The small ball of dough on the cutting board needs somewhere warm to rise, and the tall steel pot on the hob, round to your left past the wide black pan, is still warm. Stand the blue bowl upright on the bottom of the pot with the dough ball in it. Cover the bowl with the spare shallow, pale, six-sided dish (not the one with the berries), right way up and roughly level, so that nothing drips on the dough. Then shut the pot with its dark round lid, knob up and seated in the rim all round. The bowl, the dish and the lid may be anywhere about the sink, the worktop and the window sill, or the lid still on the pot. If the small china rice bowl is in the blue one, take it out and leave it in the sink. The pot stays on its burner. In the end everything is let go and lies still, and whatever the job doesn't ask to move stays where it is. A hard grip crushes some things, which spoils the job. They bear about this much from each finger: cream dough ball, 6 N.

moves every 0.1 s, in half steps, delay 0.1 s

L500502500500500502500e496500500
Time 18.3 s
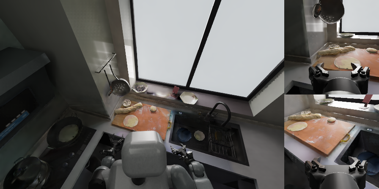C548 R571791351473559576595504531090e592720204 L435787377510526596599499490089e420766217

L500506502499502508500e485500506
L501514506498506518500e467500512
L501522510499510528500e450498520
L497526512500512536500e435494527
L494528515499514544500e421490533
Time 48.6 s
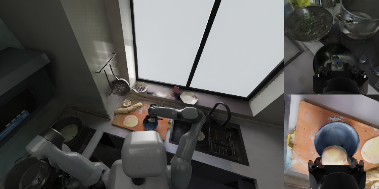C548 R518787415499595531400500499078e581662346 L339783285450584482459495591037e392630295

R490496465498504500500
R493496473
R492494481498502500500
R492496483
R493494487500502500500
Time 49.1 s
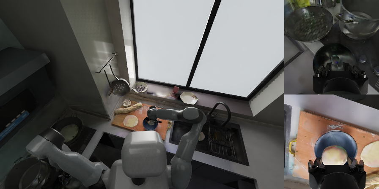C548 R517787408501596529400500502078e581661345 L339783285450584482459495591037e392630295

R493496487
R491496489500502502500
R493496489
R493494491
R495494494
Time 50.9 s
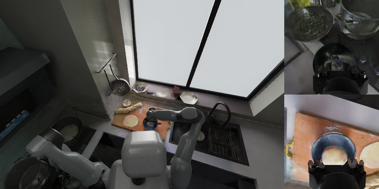C548 R515792407500595530400499504078e580663347 L339783285450584482459495591037e392630295

R503552510
R500562518
R506574513
R505566510
R503558510
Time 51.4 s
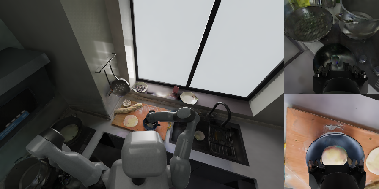C548 R516807411500596530400499504078e576672352 L339783285450584482459495591037e392630295

R501546510
R503534506
R502528504
R502526504
R502518502498500498512
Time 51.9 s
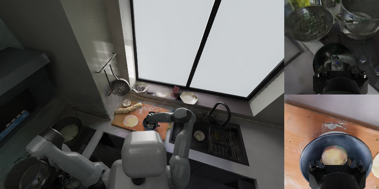C548 R516815414500596529400499504078e573678355 L339783285450584482459495591037e392630295

R502510500498500498512
R500504500500500498509
R500504496
R499504494
R499504494
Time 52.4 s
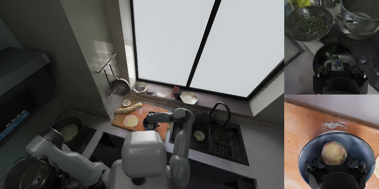C548 R516817415501596529400500504088e572679356 L339783285450584482459495591037e392630295

R500504496
R501476488
R500446482
R498416480
R498404480
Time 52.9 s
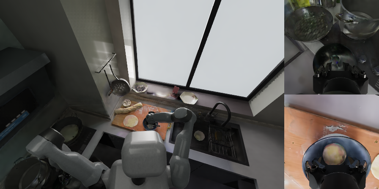C548 R516811411502596528400501504088e574675354 L339783285450584482459495591037e392630295

R497392474
R497384472
R496424486
R498470500
R502498500
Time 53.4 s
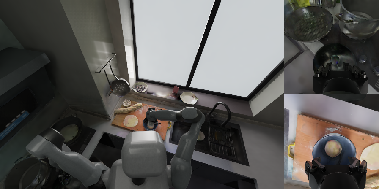C548 R515790406502596529400500504088e580662346 L339783285450584482459495591037e392630295

hold
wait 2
R519494508502508504460 L519496524500506498500
R538490514505516510460 L539494546500510496500
R548486519507520511460 L549494559499514494500
R534490512505512508461 L533496541500510496500
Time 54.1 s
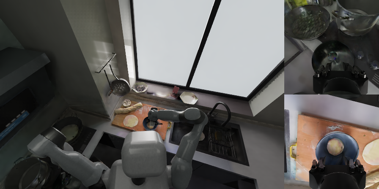C548 R520788407500595531401497511054e584662344 L344782291450585484463496593037e394629296

R532490513505512508472 L533496541500510496500
R538488516507516509485 L541494548499512494500
R548486517507518509500 L549494559499514494500
R531490511505512508500 L532496539500510496500
R532488513507512507500 L533496541500510496500
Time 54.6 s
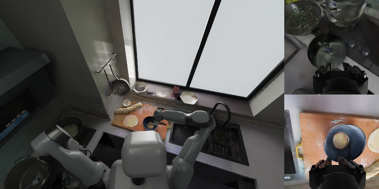C548 R529786411498593536403489523021e594663338 L353781302453587488471498596037e399627297

R538486516507516509500 L541494548499512494500
R546486519507518511500 L549494561501514494500
R532490513505512508500 L532496539500510496500
R531490511505512506500 L532496539500510496500
R538486516507516509500 L541496548499512494500
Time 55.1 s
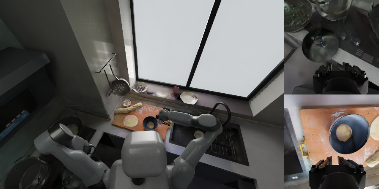C548 R537783414496591541408481533021e602665332 L362779313455589492480499598037e403625298

R546486519507520511500 L549494561501514494500
R534490512505514508500 L531496543502510498500
R529490511505512508500 L531496543500510496500
R538486516507516509500 L540494550499512494500
R548486519507518511500 L545492563501514494500
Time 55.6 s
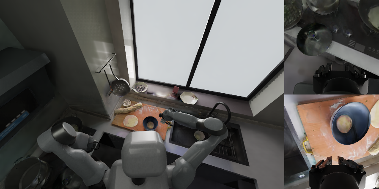C548 R546780418495589546414472544021e609667326 L372778324459591496489500599037e406624300

R531490511505512508500 L531494541500510498500
R534490512505514508500 L531494543500510498500
R538486516507516509500 L542494550500512496500e496504504
R546486519507518509500 L547494561501514494500e492506505
R534490514505512508500 L531496543502510496500
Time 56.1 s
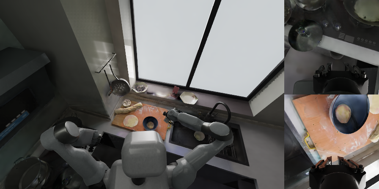C548 R556778421495586551423464553021e615671320 L382777336462593499499500600037e408624302

R534490516505514508500 L533496543500510496500
R542488517507518509500 L544496550499512494500
R549486521509518511500 L549494563501514494500e498508514
R534492512505512508500 L531494541500510496500e491508507
R536492514505514508500 L534496538500510496500
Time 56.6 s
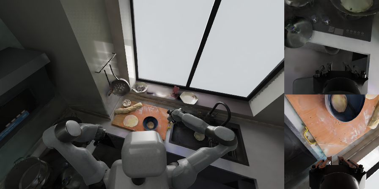C548 R565775425495583556433456560021e620675314 L392775347466594503509500600037e408625304

R542490519507516509500 L547496545499512494500
R553490524509518509500 L556496556501516494500
R538492516505514506500 L536496538502510496500
R536494514505514508500 L538498534500512496500e489510511
R545494521507516509500 L551498541499514494500e488514515
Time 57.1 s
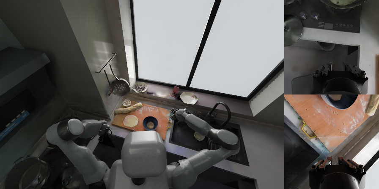C548 R574773429497580560444449565021e623678310 L402775357471595506519500598037e409626308

R555494526507520511500 L562498552501516492500
R538496516505512508500 L540498534499510494500
R536496516505512508500 L542498532500512496500
R545496523507516509500 L554500536499516494500
R557496528509520509500 L567500543501518492500e494516523
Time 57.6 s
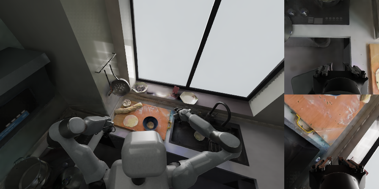C548 R584772434499577564457442569021e625681307 L414774366477597508530499595037e409629312

R540498516505512506500 L541500530502510496500e485516514
R538500516505512506500 L545500525499510494500
R547498525507516509500 L558500530499516494500
R559502528507520511500 L568500537501518492500
R542502517505514506500 L545500523499512494500e494516519
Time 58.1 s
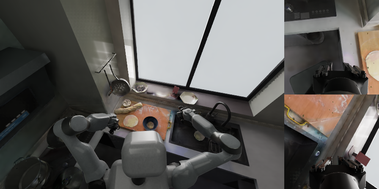C548 R596772439502573568471435570021e626684306 L428774373483598511542497591037e409632317

R540502518505512506500 L545502521499512494500e492518519
R547500525507514509500 L561504525499516492500
R562502529507518509500 L574502528499520492500
R542504517505512506500 L549500521502512496500
R540502520505512506500 L548502517502512496500e494520521
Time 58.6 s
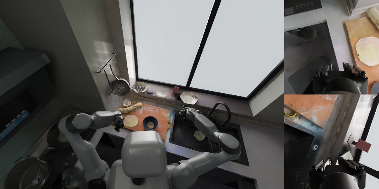C548 R608773444506570571485430570021e626686306 L442775379491599512553495585037e410635322

R549502525507516509500 L562506519499516494500e493526527
R562502529507520509500 L575506522499518490500
R540504520505512506500 L550502517499512494500
R539504522504512504500 L550502515501512494500
R545506527505514508500 L564504517499516492500e503526526
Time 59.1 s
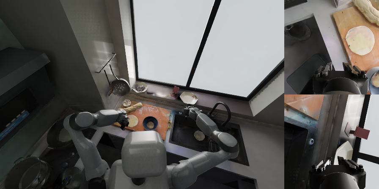C548 R619773450511567574498426567021e625688309 L455776383497599512562492578037e411640328

R556506532507516509500 L575506520499518492500e504532532
R539504522505512506500 L550502517499512494500
R531512525502508502500 L550502515499512494500
R530518539504508504500 L562504517501516492500
R539524544504510504500 L577506520501520492500e508536533
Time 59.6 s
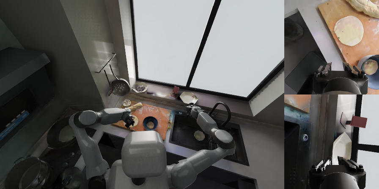C548 R629776456514565575510424564021e623689314 L469777387504599512571489569037e413645333

R525520527502508502500 L550502515499512494500e493534525
R509508513 L550506517499510492500
R498500504 L559512524499512494500
R500496504 L569516525499514494500
R500496502 L548510519500510496500e505538528
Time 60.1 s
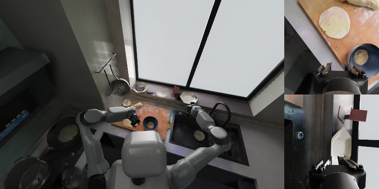C548 R633779461517564575514423562021e621690319 L484779391511599510579485560037e417652340

R500496502 L532512521502506496500e497540525
L532516521
L530516519500504498500
L526512515
L518510514e500528514
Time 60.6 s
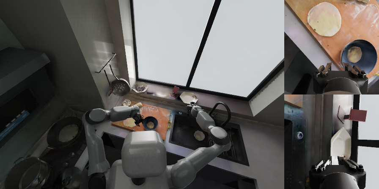C548 R633778461517564575514423562021e621690319 L492783395514599510581483555037e420659345

L515508510500502498500e495528513
L515506508
L513504509
L513506509
L513506507500502498500
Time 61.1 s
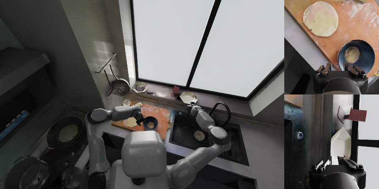C548 R633778461517564575514423562021e621690319 L495785398515598510582482555037e421663348

L511506507
L509502505e497514506
L506500501e494512505
hold
hold
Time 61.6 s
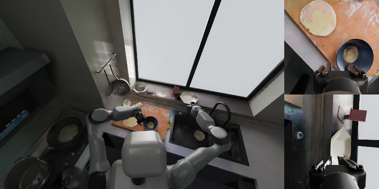C548 R633778461517564575514423562021e620691320 L497785398516598509582482554037e422666349

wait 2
R502526516 L504526502
R504548532500502500500 L508550501
R503554526 L508552497
R501544524498502500500 L504542500
R505536524 L504534504
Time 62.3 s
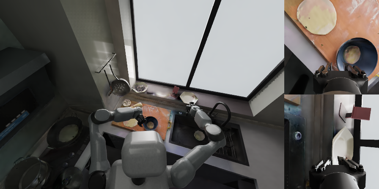C548 R634785466518563575515423562021e617694326 L499793398516598509582482554037e423670351

R502524516 L502524500
R502522514 L502522500
R502520516 L502524504
R502520516 L502526502
R499514510 L500516502
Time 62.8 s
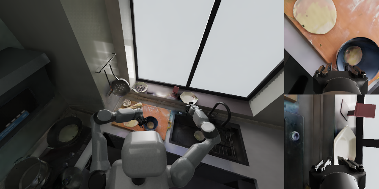C548 R635790470518563575516423561021e613697331 L500799399516598509582482554037e425674353

R501510508 L500512502
R501510508 L500512502
R501512508 L500516500
R501514508 L500514502
R501514508 L500514502
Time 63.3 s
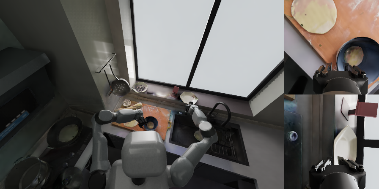C548 R636792473518563575515423561021e610700334 L500802399516598509582482554037e426676354

R501512508 L500512502
R498508504 L500510500
R498506500 L500506500
R500504498
hold
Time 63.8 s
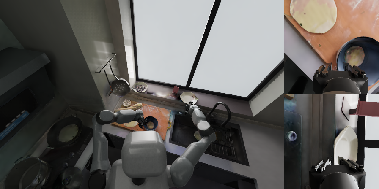C548 R636793474518563575515423561021e609701336 L500804399516598509582482554037e427677354

hold
R500502500498502500479 L498500500500502500463
R500502500498502500479 L498500500500502500463
R498500502500500500488 L500500500500500500475
L500500500500500500495
hold
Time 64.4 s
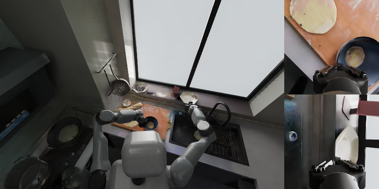C548 R636794474518564575516423562003e609701336 L500804399516598509582482554003e427677354

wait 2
R500476500 L498468498
R500454500 L496438496
R497440494 L493418491
R497436488504498500498 L488416481
R487454473502496500498 L476430468
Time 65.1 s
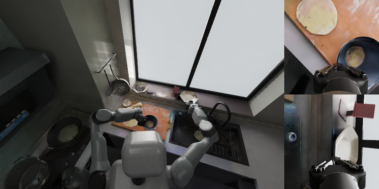C548 R634787472518565574515424563003e611697333 L498794397515598509582483554004e423670351

R484470462502496500498 L470438463
R481480456502494500498 L467446459
R481482454502494500498 L467448459
R481482452502494502498 L467448459
R477484452502494502498 L465448458e465448454
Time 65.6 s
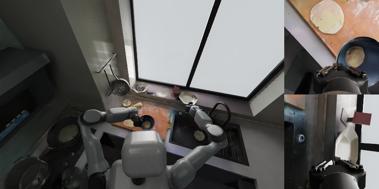C548 R629783462514565575512424564003e619692322 L489780388515598509582482554004e412659342

R479484452502496500498 L465448458e468446451
R477484452502494500498 L463450458
R477484456504494502498 L466454462
R487488471 L479470472
R491490477502498500498 L483476478e491472469
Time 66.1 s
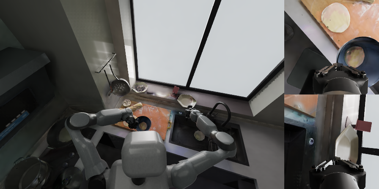C548 R623781450510565576509424564003e625691310 L480769379515598509582482554004e403649331

R490488479 L483476478e493470469
R488490481502498502498 L482474484
R490490485 L488478485
R494490487502498500498 L491482487
R495492490 L493486489
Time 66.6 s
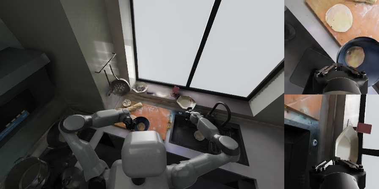C548 R621780445509565576508424564003e628692304 L475764374515598509582482554004e400644325

R495492492 L493488491
R495492494502498500498 L495488492e502484484
R495492494 L495488492e504482483
R497492494 L495488494
R495494494 L497490494
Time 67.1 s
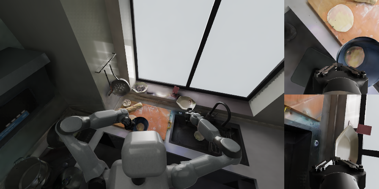C548 R619780443508564576507423564003e629693301 L473762372515598509582482554004e399642322

R498492500 L500492498
R500494502 L502496500
R500492504 L502496500
R500492504 L502496500
R500494504 L502496500
R500496502
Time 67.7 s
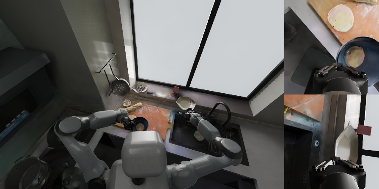C548 R619780442508564576507423564003e629693301 L473761372515598509582482554004e398641321

hold
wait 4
L496502498500498500498e502496498
L479506494496488502498e507486489
L451514491495476507498e514474480
L425518492493464509498e521462468
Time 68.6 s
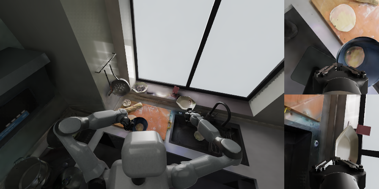C548 R619779442508564577507423563003e629693300 L471761371515599508579483559004e399639319

L400516489493452509498e527452457
L378510491495442513498e530448444
L360500491497432512498e533446438
L346490491503424512498e537446430
L334478488507420513498e538448421
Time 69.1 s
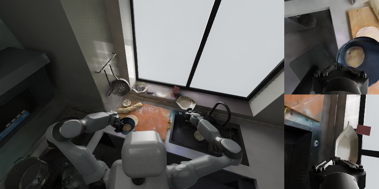C548 R619779442508564577507423563003e629693300 L444763368504600508542491590004e406627306

L333470480509418511498e540454421
L338462474513420509498e540460421
L347458466515424508498e536468424
L365458463515430506498e533476430
L387462462513442505498e528482443
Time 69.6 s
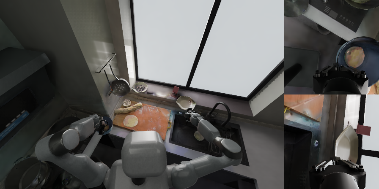C548 R619779442508564577507423563003e629693300 L406754362489598516474482595004e415617288

L414470467510456503498e521488455
L447482480506474501498e513494474
L475492491502490502498e507498489
L490498497
L494498499
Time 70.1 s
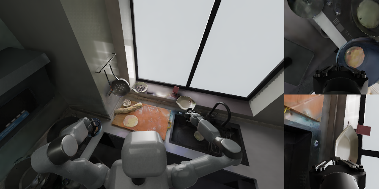C548 R619779442508564577507423563003e629693300 L393749357484597518451476584004e419615280

L492498499
L492498499
L492498499
L494498499
hold
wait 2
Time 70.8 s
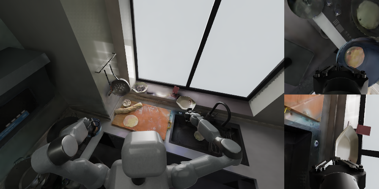C548 R619779442508564577507423563003e629693300 L392749357484597518451476584004e418615279

hold
L488498503500494500498e496502502
L458492507502484498498e484504502
L414486507505470491498e466510504
L367484499505454489498e452514505
L327484483505444489498e440520507
L296488458505436489498e432526505
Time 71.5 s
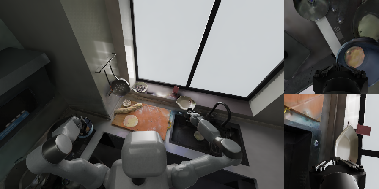C548 R619779442508564577507423563003e629693300 L372746357485597517430477568003e411617280

L276494424503430490498e426532506
L268500389501428492498e424538506
L275504358497430494498e426540504
L295506335496434496498e430542504
L322502328494440501498e438542501
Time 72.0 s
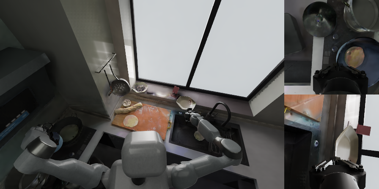C548 R619779442508564577507423563003e629693300 L319747331486599508402485515003e393626281

L353498335492450503498e446540500
L386496356490460503498e454536501
L419496388492470503498e466528502
L452496433496484502498e480518502
L481496474498494500498e492508503
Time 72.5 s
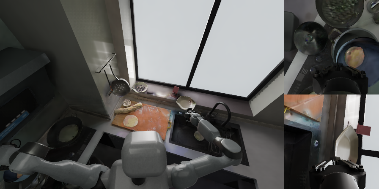C548 R619779442508564577507423563003e629693300 L289747296484599496404483480003e382634280

L498498498
L500500502
hold
hold
R483506492500492500498 L492526501
R464512482500484500498 L484552502500500498498
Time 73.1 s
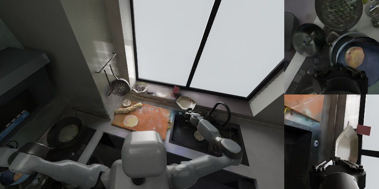C548 R618779442507564577506423563003e629693300 L288747294484599496404483478003e380636281

R446520470498480500498 L484564500502500496498
R440522464498478500498 L482556502502502496498
R455518473500484500498 L484534502
R457518475500486500498 L488530503
R446520470500480500498 L486532504500500498498
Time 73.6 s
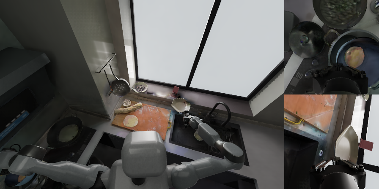C548 R606782436495563577496423563003e630695296 L284760293486599496403486478003e373643281

R432526463498476502498 L488540501
R457520475498486502498 L490524501
R459520474498486500498 L490522501
R446522470500480500498 L490530501502502500498
R433528461498476500498 L492540499
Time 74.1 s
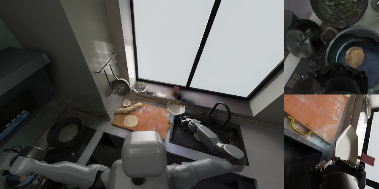C548 R593786430482563576485422561003e631696293 L282767293488599496403487478004e369649281

R457522471498484500498 L494526501
R457520473498486500498 L494520505
R446522470500480500498 L494526505500500498498
R431526461498476500498 L498534502
R455522473498484500498 L498524500
